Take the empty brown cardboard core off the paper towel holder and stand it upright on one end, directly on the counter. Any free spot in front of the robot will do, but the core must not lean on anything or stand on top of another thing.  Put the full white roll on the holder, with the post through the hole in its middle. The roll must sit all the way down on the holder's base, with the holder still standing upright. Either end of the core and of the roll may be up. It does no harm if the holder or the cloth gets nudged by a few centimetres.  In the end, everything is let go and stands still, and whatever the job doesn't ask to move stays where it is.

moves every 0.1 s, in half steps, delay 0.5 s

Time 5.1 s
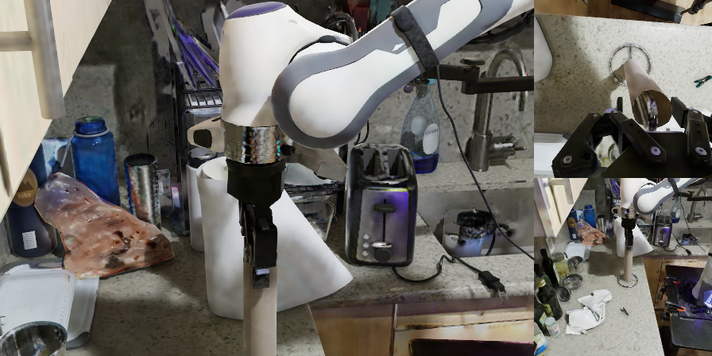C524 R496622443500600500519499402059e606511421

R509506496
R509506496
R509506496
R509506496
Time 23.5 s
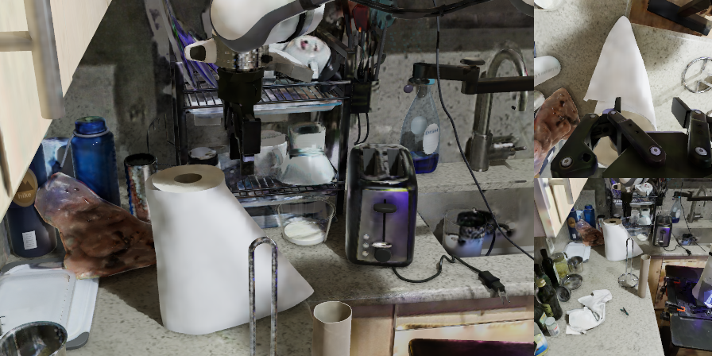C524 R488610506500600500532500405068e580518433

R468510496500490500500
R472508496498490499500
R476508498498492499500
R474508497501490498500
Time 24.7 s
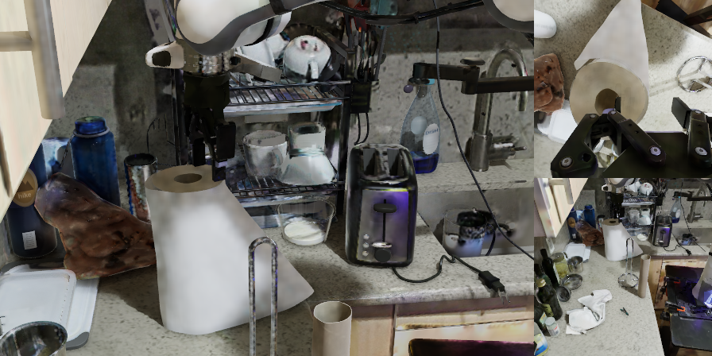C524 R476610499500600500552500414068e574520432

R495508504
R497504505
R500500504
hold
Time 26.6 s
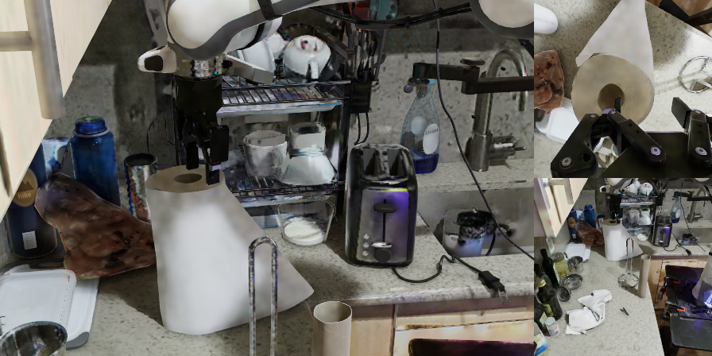C524 R473612499501600500553500415068e571522433

R494524503502500505460
R494514503502502505460
R494510503502502505460
R494510503502502505460
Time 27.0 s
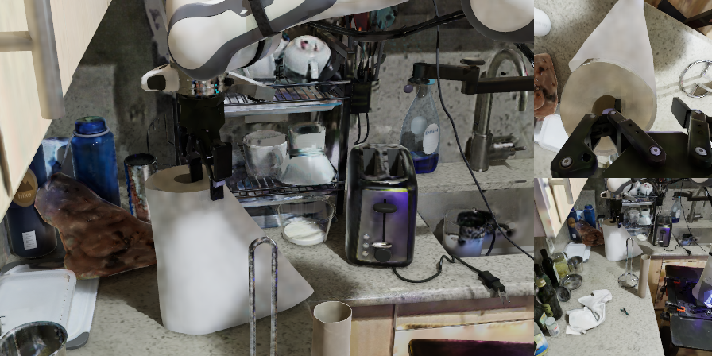C524 R475619500503600499553498415068e570522434

R495510502502500505466
R498512499500500504468
R499512497501500503469
R499510497499500502469
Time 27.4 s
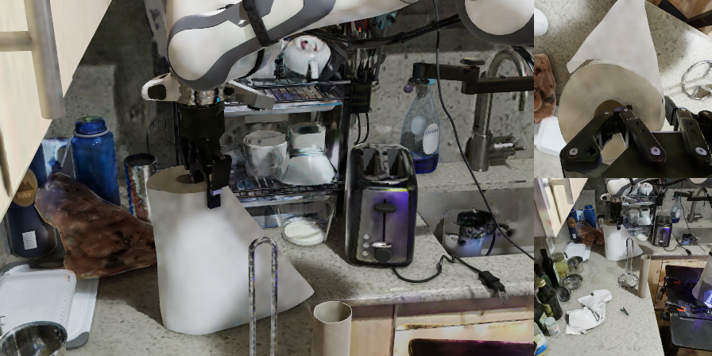C524 R475622500503600499553498415044e569523434

R501510498
R501510498
R502510497
R502510497
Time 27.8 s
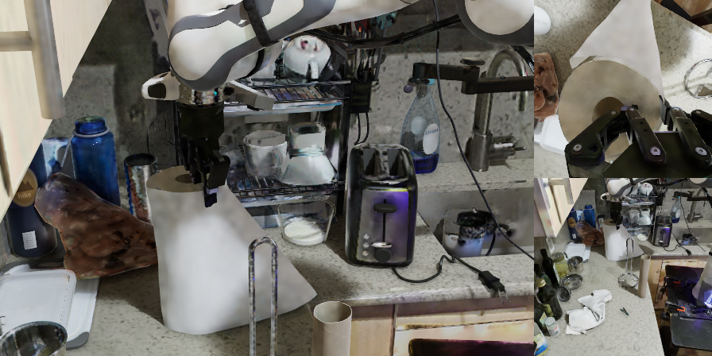C524 R474622500501600500553499415032e569523434

R502490497500502500490
R501470498
R507442492500506500490
R514416487500508500490
R525376475500510500490
R537346466501512498490
R546326462502514497490
R541360472503512495490
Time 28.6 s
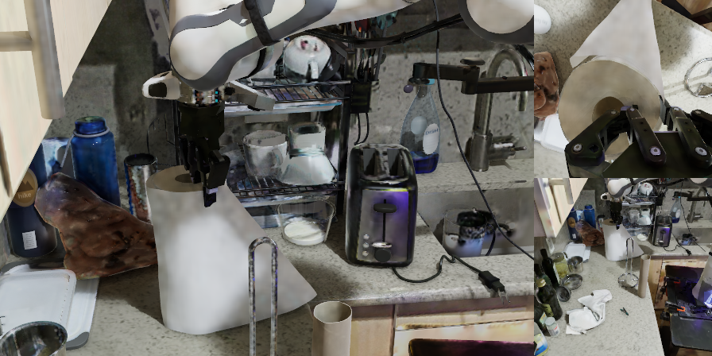C524 R474622500500600500553500415032e570523434

R542364473505512496490
R544364474506512494490
R548352472507514492490
R550338468506516494490
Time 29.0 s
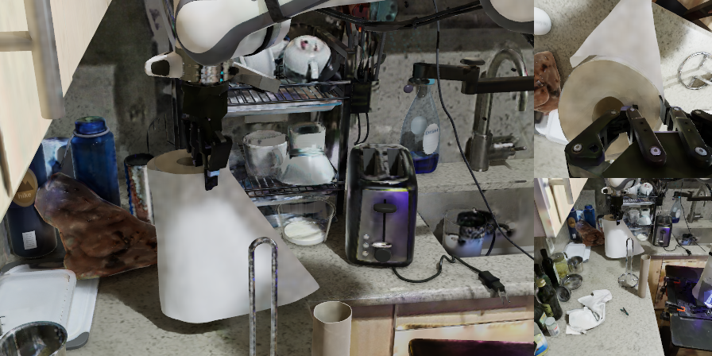C524 R475610497498600498550499413032e575520433

R552328467506516494490
R556328465506516494490
R556332465506516494490
R556336458507516492490
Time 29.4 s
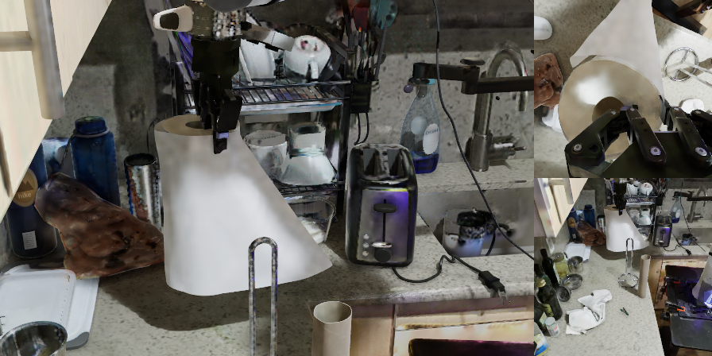C524 R480593492498600497546499411031e584516430

R556342453507516492490
R552354444508518493490
R551364437508520493490
R547388432508520493490
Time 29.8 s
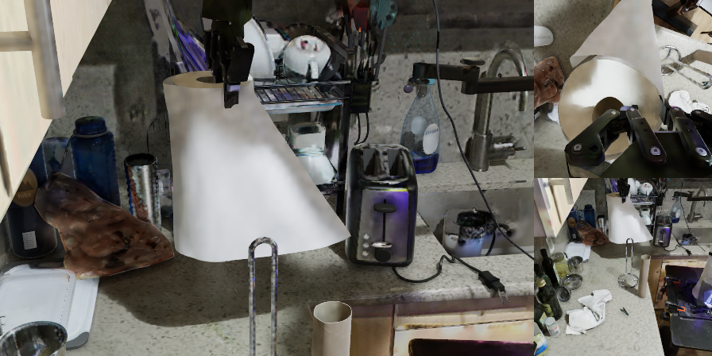C524 R485575486497600497542498409031e590514428

R545408431508520493490
R540436428508518493490
R536454426508518493490
R536468424506516494490
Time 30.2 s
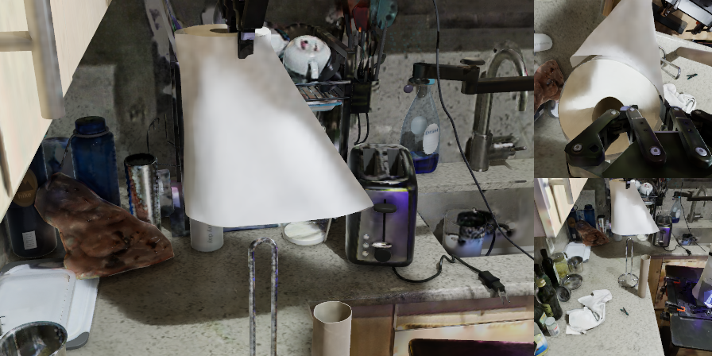C524 R491553477497600496537498407031e596512426

R537478422506516494490
R539484421506516494490
R543486423507516495490
R541486447507514495490
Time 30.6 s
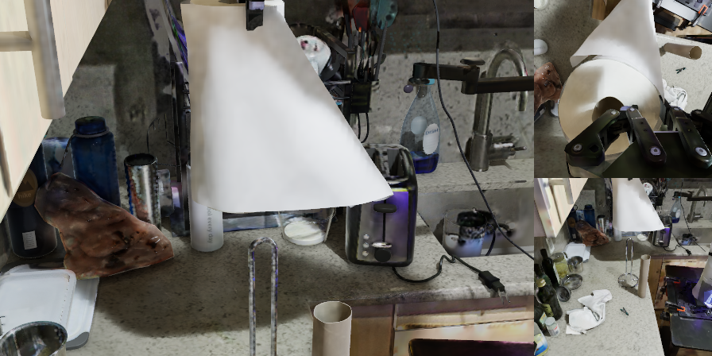C524 R494542464498600497531498405031e600512423

R540486456506512497490
R536486468506512497490
R534486471506512497490
R531486474506512497490
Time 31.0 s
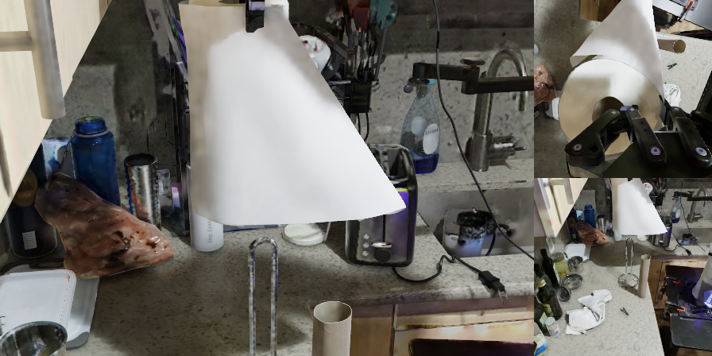C524 R495541450498600497527497404031e604511421

R527484485506510497490
R526484490506510497490
R524484493505508498490
R524484493505508498490
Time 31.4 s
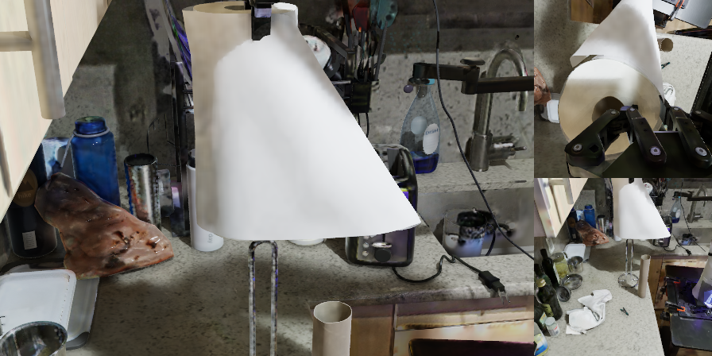C524 R497541441499600497524497403031e607511420

R525484491505508498490
R524482490505510498490
R524482490505510498490
R524482495505508498490
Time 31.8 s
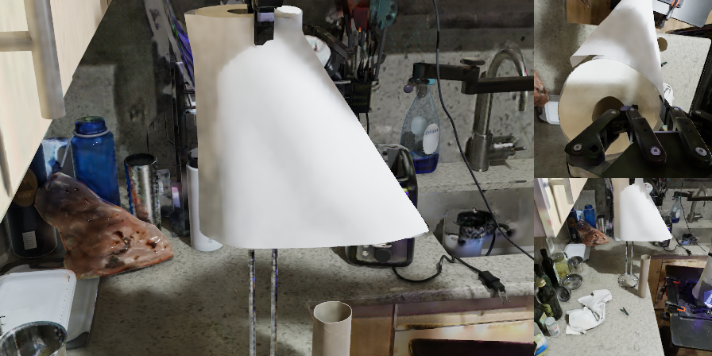C524 R498541437499600497523498403031e609511419

R522484501505508498490
R521484507505508498490
R520484509505508498490
R519482511505508498490
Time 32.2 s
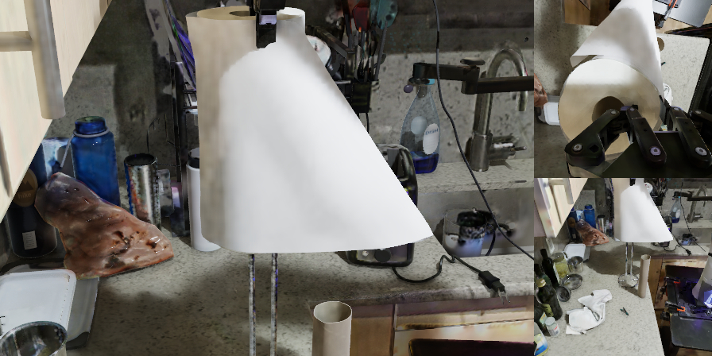C524 R498541434500600498522498402031e610511419

R519482511505506498490
R519484511505506498490
R516486509
R510492508
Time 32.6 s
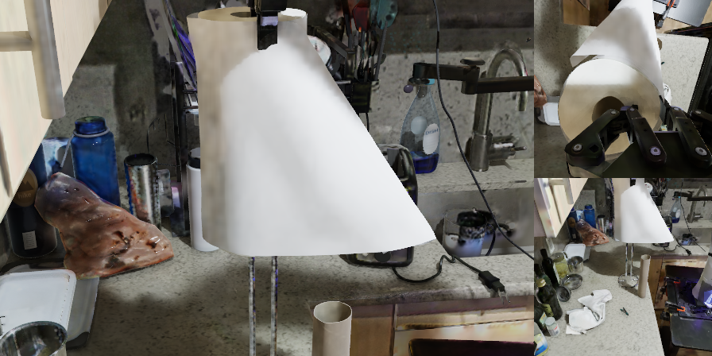C524 R499541433500600498521498402031e610511418

R502496505
R497500505
R495500502
R493500501
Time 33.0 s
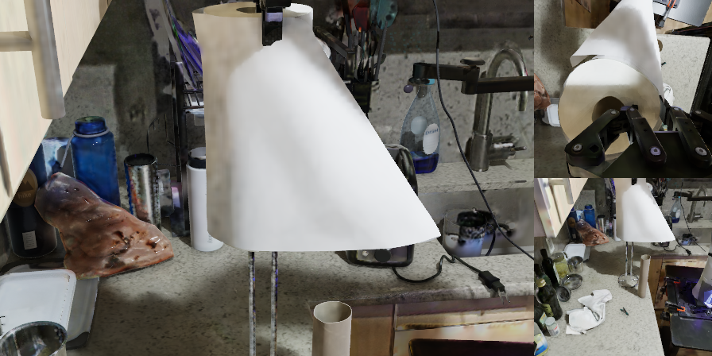C524 R500540433500600500519500402031e611511418

R493500501
R493500501
R493500501
R496498500
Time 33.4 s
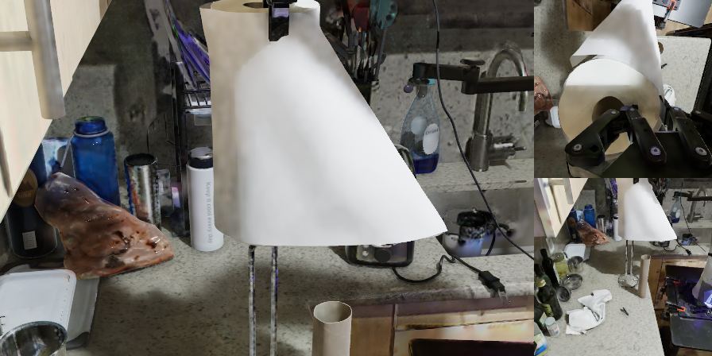C524 R502539434500600500518500402031e612511418

hold
hold
hold
hold
hold
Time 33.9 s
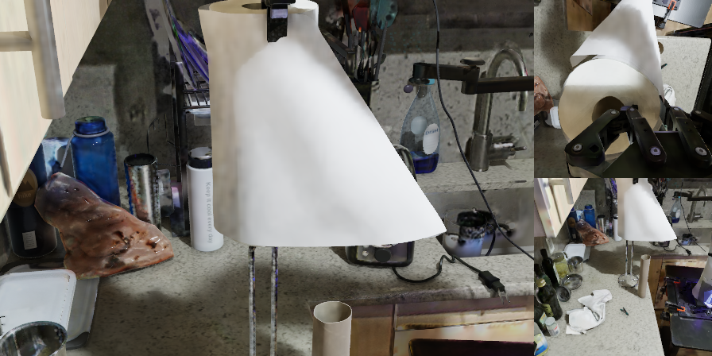C524 R501539434500600500518500402031e612511419

hold
hold
R500514500
R500528500
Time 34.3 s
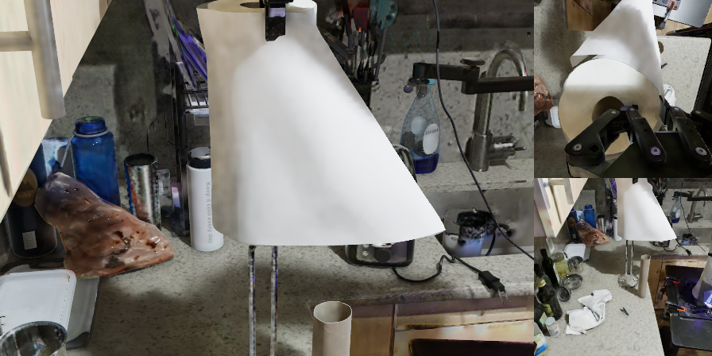C524 R501539434500600500518500402031e611511419

R500542500
R500552500
R497556501
R499558502
R502566501499500506490
R504576500501500507490
R509590500499500506490
R512600500499500506490
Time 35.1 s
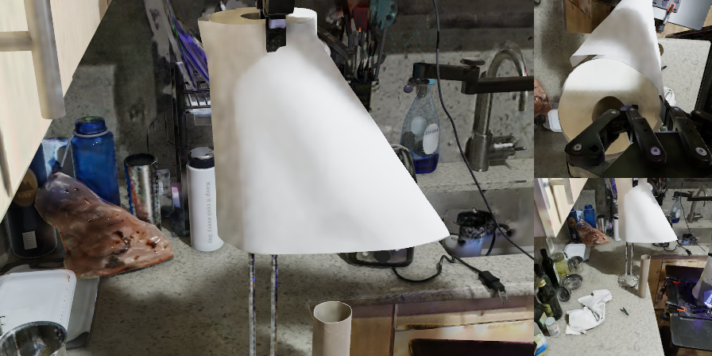C524 R501543434503600500518500402031e611511419

R513606501501500507490
R514608499501500507490
R514608499501500507490
R516608500501500507490
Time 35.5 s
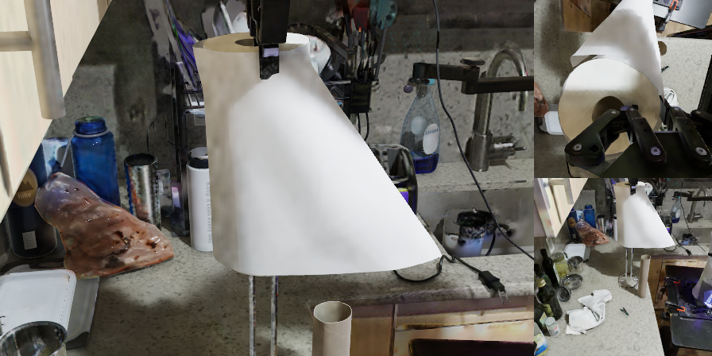C524 R499551434503600500518499402031e612511419

R516606500501500507490
R516606500501500507490
R515606502501500507490
R515604502501500507490
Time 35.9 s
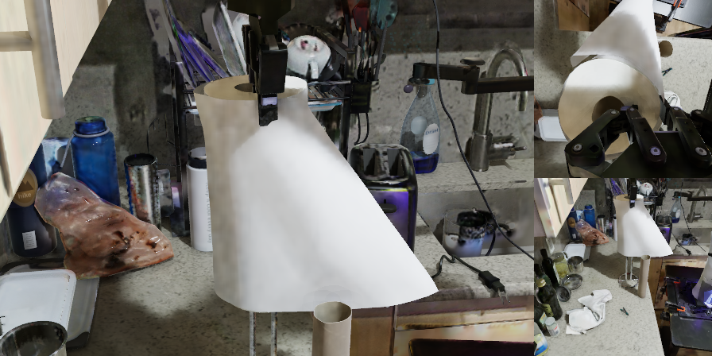C524 R499565434504600500518499402031e615511418

R515604502501500507490
R515604502502500508490
R514604503502500508490
R512604502501502507490
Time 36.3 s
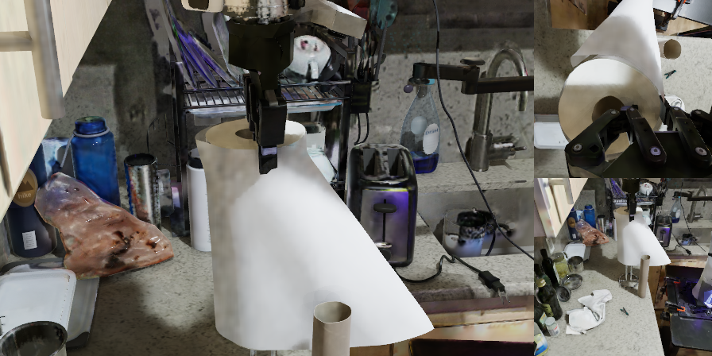C524 R499579433504600499519499402031e616511418

R510598503501502507490
R507590504502502505490
R506578506
R503566506
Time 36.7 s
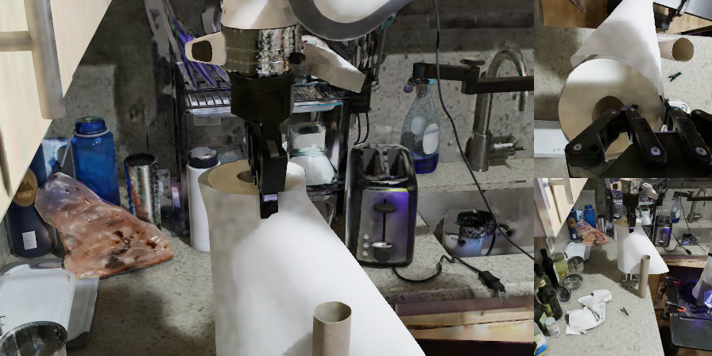C524 R499593433503600499519499402031e616511418

R503556506
R503546506
R503540506502502505490
R503534506501502507490
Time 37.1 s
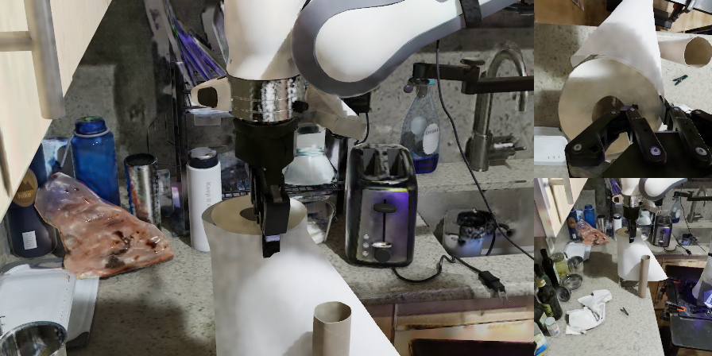C524 R500606433502600500519499402031e615511419

R503532506501502507490
R503532506499502506490
R503532506
R504526505
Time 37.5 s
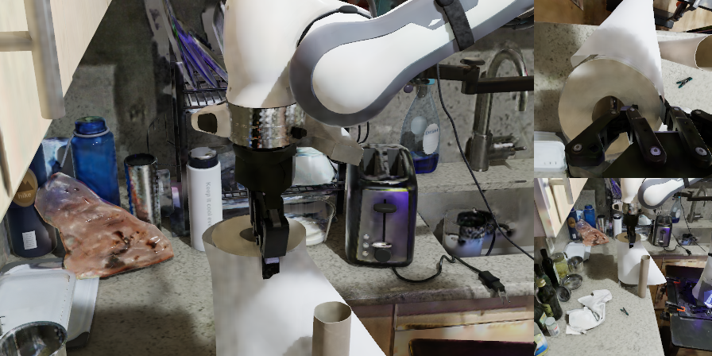C524 R500613433503600500519499402031e613511419

R503520504
R503516502
R503514502
R505514503
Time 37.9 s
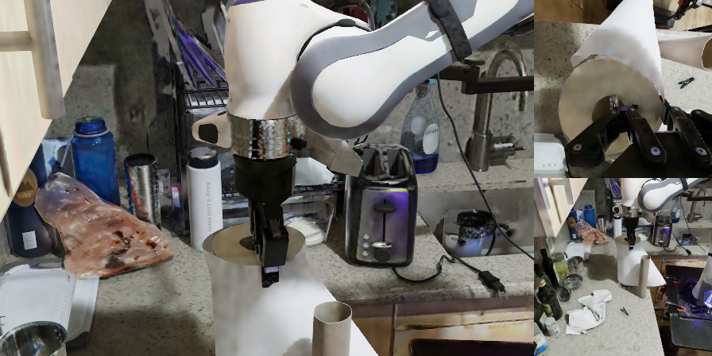C524 R500616433502600500519499402031e612511419

R505514503
R506514501
R508512502
R511512501
R511510501
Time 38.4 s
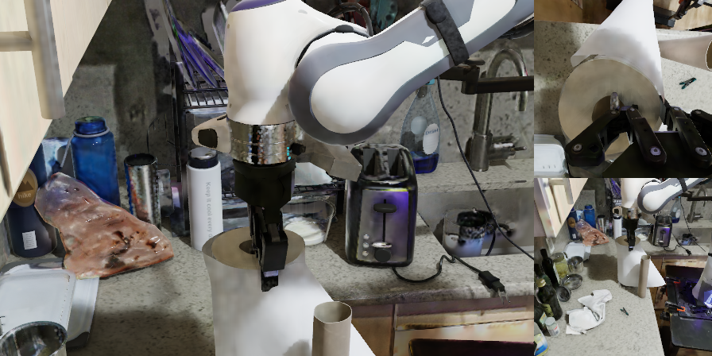C524 R500618433502600500519499402031e611511419

R511510501
R511510501
R510510503
R511510501
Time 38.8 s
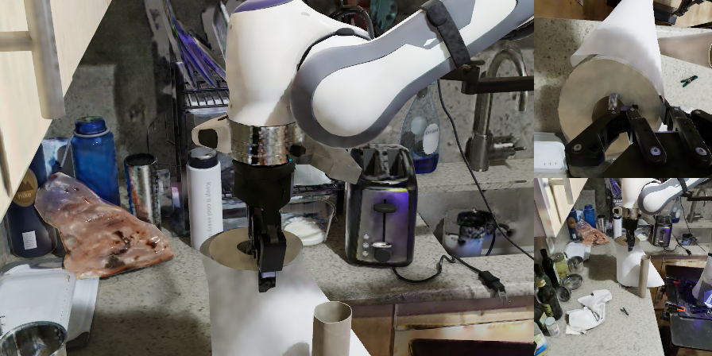C524 R499618433500600500519500402031e611511419

R511510501
R511510501
R511510501
R509510500
